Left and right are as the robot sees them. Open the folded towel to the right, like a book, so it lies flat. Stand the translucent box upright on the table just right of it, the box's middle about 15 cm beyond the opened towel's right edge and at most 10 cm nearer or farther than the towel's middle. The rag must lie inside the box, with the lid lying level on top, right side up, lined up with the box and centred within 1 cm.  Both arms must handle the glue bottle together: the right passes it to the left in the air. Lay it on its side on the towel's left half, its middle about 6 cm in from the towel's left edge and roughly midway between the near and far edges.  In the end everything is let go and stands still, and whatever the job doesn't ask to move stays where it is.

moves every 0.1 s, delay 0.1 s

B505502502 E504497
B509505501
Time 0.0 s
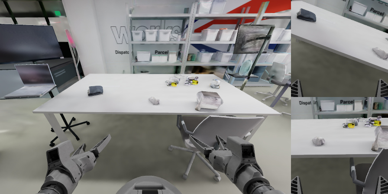C530 R570606337498535594600503501119e550563174 L443609337501539592594468513119e457562173 E500530

B513507500
B516509500
B518510500
B519511500
B519511500
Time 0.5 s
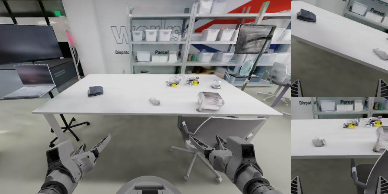C531 R565610336499535594600503500119e545567173 L438613336501539592594468512119e453566173 E500530

B519511500
B519511500
B519511500
B519512500
B519512500
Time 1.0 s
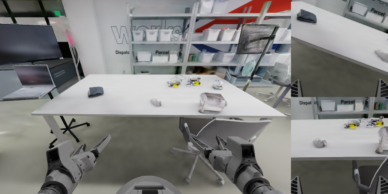C531 R567605337498535594600503501119e549562174 L440608336500539592594468513119e456561172 E500530

B519512500
B518511500
B518511500
B518511500
B519511500
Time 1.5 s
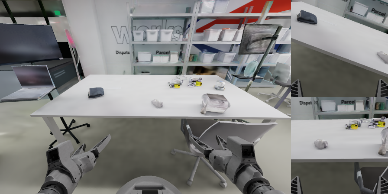C530 R569605336498535594600503501119e550562174 L442608336501539592594468513119e457561172 E500530

B519511500
B519511500
B519511500
B519511500
B519511500
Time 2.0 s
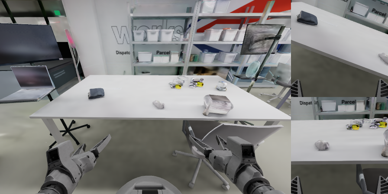C530 R570606337499535594600503500119e549563174 L443609337502539592594468512119e456562174 E500530

B519512500
B519512500
B519512500
B519511500
B518511500
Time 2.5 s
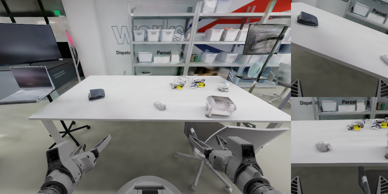C530 R567607335499535594600503500119e547564172 L441610336502539592594468512119e454563172 E500530

B518511500
B518511500
B519511500
B519511500
B519511500
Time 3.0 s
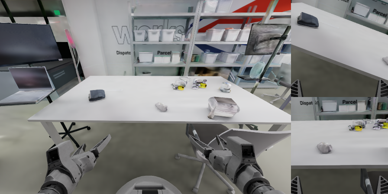C530 R568608337498535594600503501119e549565174 L441611336500539592594468513119e457564172 E500530

B519511500
B519511500
B519511500
B519512500
B519512500
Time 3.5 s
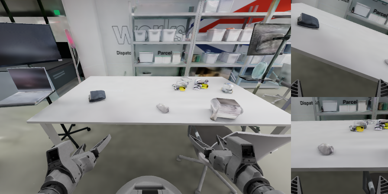C530 R568606338498535594600503501119e550563175 L442610337500539592594468513119e457563174 E500530

B519512500
B519511500
B518511500
B518511500
B518511500
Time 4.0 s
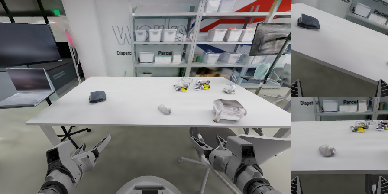C530 R566607339497535594600503502119e549564176 L439610337500539592594468514119e456563174 E500530

B519511500
B519511500
B519511500
B519511500
B519511500
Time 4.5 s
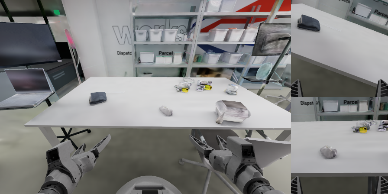C530 R568605338498535594600503502119e550562175 L441608336500539592594468513119e457561173 E500530

B519511500
B519512500
B519512500
B519512500
B519511500
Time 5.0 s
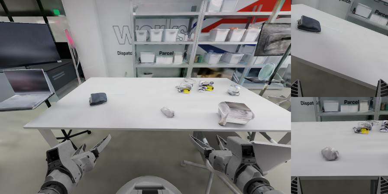C530 R567608339499535594600503500119e546565176 L440611339502539592594468512119e453564175 E500530

B518511500
B518511500
B518511500
B519511500
B519511500
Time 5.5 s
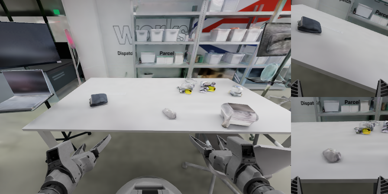C530 R569605337496535594600503503119e553562174 L442608334499539592594468515119e460561171 E500530

B519511500
B519511500
B519511500
B519512500
B519512500
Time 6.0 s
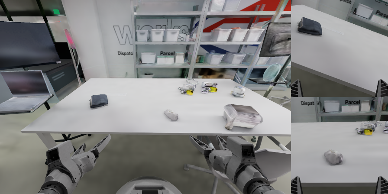C529 R566605336498535594600503501119e548562173 L440608335501539592594468513119e455561171 E500530

B519512500
B519511500
B518511500
B518511500
B518511500
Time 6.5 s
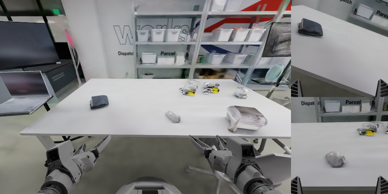C530 R569608340498535594600503501119e550565177 L443611339501539592594468513119e458564176 E500530

B519511500
B519511500
B519511500
B519511500
B519511500
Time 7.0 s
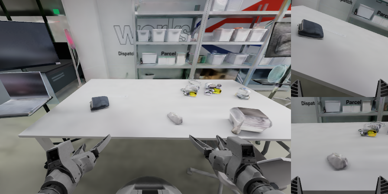C531 R568607337497535594600503502119e551564174 L441610335500539592594468514119e458563171 E500530

B519511500
B519512500
B519512500
B519512500
B519511500
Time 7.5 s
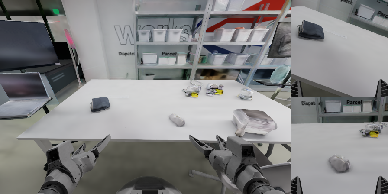C530 R568606339498535594600503501119e549563176 L441610338500539592594468513119e456563175 E500530

B518511500
B518511500
B518511500
B519511500
B519511500
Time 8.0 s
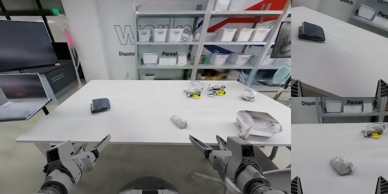C530 R572605334497535594600503502119e555562171 L446608332500539592594468514119e462561169 E500530

B519511500
B519511500
B519511500
B519511500
B519512500
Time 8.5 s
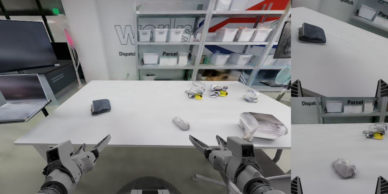C530 R572603340498535594600503501119e553560177 L445606339500539592594468513119e461559175 E500530

B519512500
B519512500
B519511500
B518511500
B518511500
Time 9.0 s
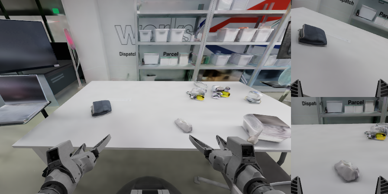C530 R568605335498535594600503501119e548562172 L441608334501539592594468513119e456561171 E500530

B518511500
B519511500
B519511500
B519511500
B519511500
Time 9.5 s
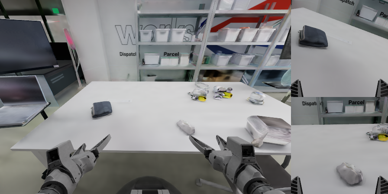C531 R569606337498535594600503501119e551563174 L443610336500539592594468513119e458563173 E500530

B519511500
B519511500
B519512500
B519512500
B519512500
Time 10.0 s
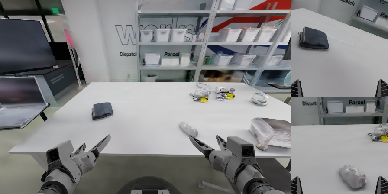C531 R568609337499535594600503500119e548566174 L442612337501539592594468512119e455565173 E500530

B519511500
B518511500
B518511500
B518511500
B519511500
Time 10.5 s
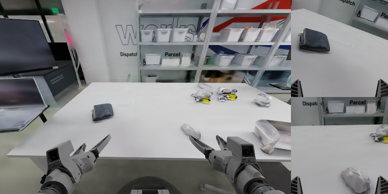C530 R565607340498535594600503501119e547564177 L439610339500539592594468513119e454563176 E500530

B519511500
B519511500
B519511500
B519511500
B519511500
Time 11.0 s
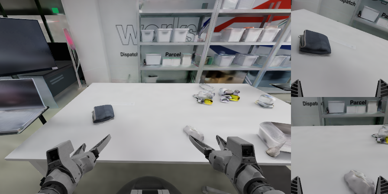C530 R565606336498535594600503501119e546563173 L439609335501539592594468513119e453562171 E500530

B519512500
B519512500
B519512500
B519511500
B518511500
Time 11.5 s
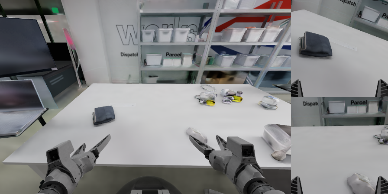C530 R564606337498535594600503501119e545563174 L438609336501539592594468513119e453562173 E500530

B518511500
B518511500
B519511500
B519511500
B519511500
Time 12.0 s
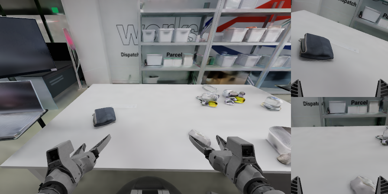C530 R571606338496535594600503503119e555563175 L444609335499539592594468515119e462562172 E500530

B519511500
B519511500
B519511500
B519512500
B519512500
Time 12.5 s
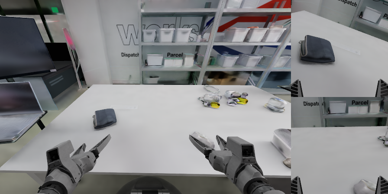C529 R567603337498535594600503501119e548560174 L441606337501539592594468513119e456559173 E500530

B519512500
B518511500
B518511500
B518511500
B519511500
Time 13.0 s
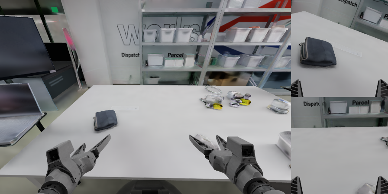C530 R569607337498535594600503501119e550564174 L443610336501539592594468513119e458563172 E500530

B519511500
B519511500
B519511500
B519511500
B519511500
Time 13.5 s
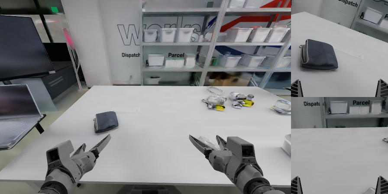C530 R566605339496535594600503503119e550562175 L439608335499539592594468515119e458561172 E500530

B519512500
B519512500
B519512500
B519511500
B519511500
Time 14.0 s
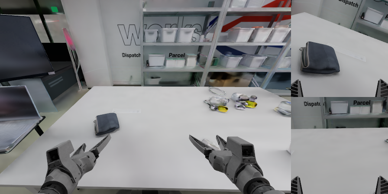C530 R570605337499535594600503500119e550562174 L444608337501539592594468512119e458561173 E500530

B518511500
B518511500
B518511500
B519511500
B519511500
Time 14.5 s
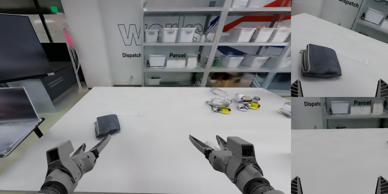C530 R568605332498535594600503501119e549562169 L442608331501539592594468513119e456561168 E500530

B519511500
B519512500
B519512500
B514509500
B510506500
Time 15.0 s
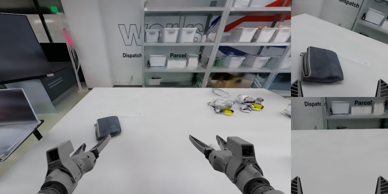C530 R569610337498535594600503501119e550567174 L443613337501539592594468512119e457566173 E500530

B506504500
hold
hold
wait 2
R514504495500503500500 L502505503501497496494
R528508490499506500500 L503509506501494491494
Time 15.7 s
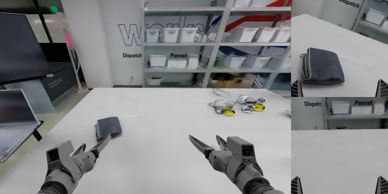C530 R568609336499535594600503500119e548566173 L441613336500539592594467513118e456566173 E500530

R534512487498508501500 L503511508501493489500e497508504
R521508492499505501500e505494496 L502506506501496493500e484505501
R522508491499505500495e509494495 L505507506502497494494
R527509489499506500495 L506509507502495491494
R533511487499507500500 L505511508502493489500e496509505
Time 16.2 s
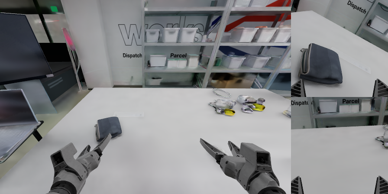C530 R581613332508536593599503490115e548563172 L442617339498537593587455520109e455568174 E500530

R522508491499505500500 L502506505501495493500e483506502
R522508491499505501500e509497496 L505507505501496494494
R529509489499506501500e512497496 L507509508502495491494
R533511487499507500500 L505511508502493489500e496511507
R520507492500505500500 L502506506501495493500e483508504
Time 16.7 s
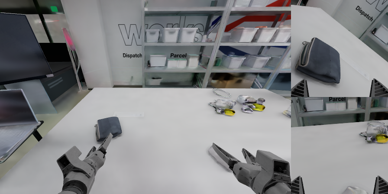C530 R595617327517538591598504480114e549562171 L443621342493535593576442528101e454572176 E500530

R522507492499505500494e507499498 L504507506501497494493
R530509490499506500494e510500498 L506509508502495491493
R534511487499507500500 L506511508502493489500e497512509
R521507492499505500500 L503506505502495493500e484509506
R522506492500505501500 L504506506501496494494
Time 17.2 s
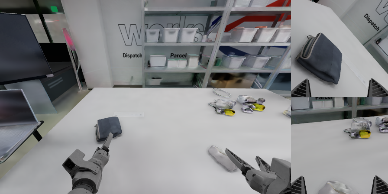C530 R608621322526539588595503470107e551562171 L444625344489534593565431533094e452576179 E500530

R529509490500506501500e508503500 L506509507502495491494
R535511488499508500500e510504500 L505511508502494489500e497513511
R521506493499504500500 L504507506501496493500e486511508
R520505493500504500494 L504506506501496493494
R528508490499506500494 L506509508502495490494
